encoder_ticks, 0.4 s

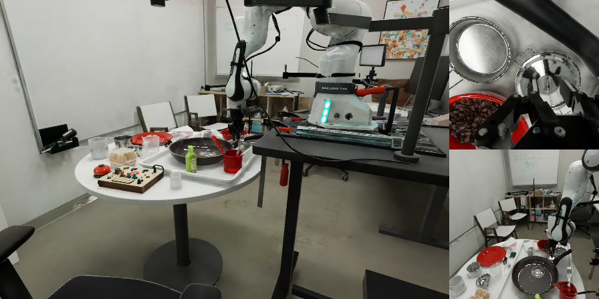R joints -28 52 0 -122 0 175 -16, 448 -236 59, 0 0 -100, 21 98 0, 37. Camera -16 935 430, 39 -86 -33, -91 -42 0
1726,2644,2050,655,2047,4039,1869,37

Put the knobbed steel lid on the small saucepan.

1744,2555,2049,600,2051,4005,1882,36
